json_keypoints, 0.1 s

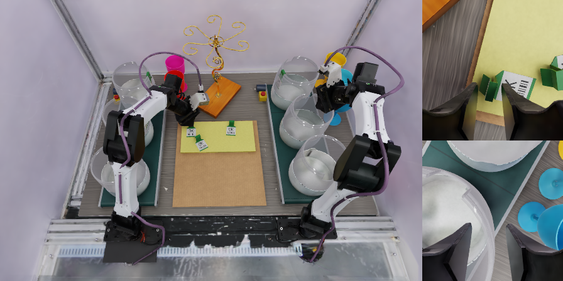R 422 -392 183, 64 29 -71, 50 -86 10, 41. L 439 110 52, 16 -57 -81, -96 -28 1, 27. Camera -169 8 955, 49 2 -87, -1 -100 -2
{"right": {"points": [345.7, -427.1, 268.9, 407.0, -366.1, 180.2, 437.7, -418.6, 186.3]}, "left": {"points": [419.7, 178.8, 148.3, 416.3, 103.6, 52.0, 461.1, 116.9, 51.4]}}

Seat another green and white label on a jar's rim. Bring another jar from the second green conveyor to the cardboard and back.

{"right": {"points": [347.2, -427.3, 270.5, 409.3, -367.4, 181.9, 439.5, -418.9, 188.5]}, "left": {"points": [419.2, 179.3, 146.3, 415.9, 104.3, 49.9, 460.1, 117.4, 49.2]}}
